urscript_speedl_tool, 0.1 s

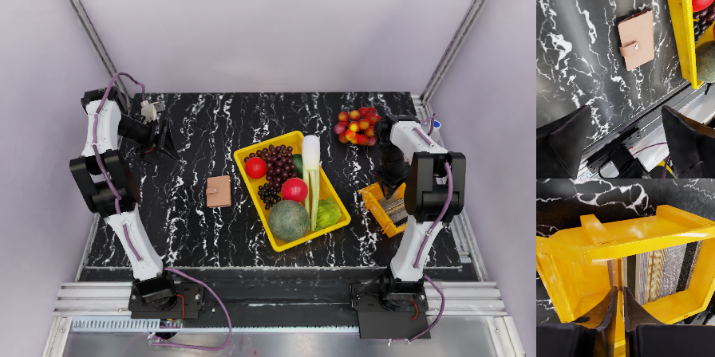R 360 896 464, 38 90 -23, 38 -38 -84, 4. L -305 803 539, 58 81 9, 82 -57 -11, 72. Camera 963, -1 86 50, 100 1 0

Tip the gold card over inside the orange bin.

speedl(in_tool([-0.005, -0.011, -0.011, 0.26, 0.03, 0.04]), a=5) # right
rq_move(255) # right
speedl(in_tool([0.000, 0.000, 0.000, 0.00, 0.00, 0.00]), a=5) # left
rq_move(48) # left
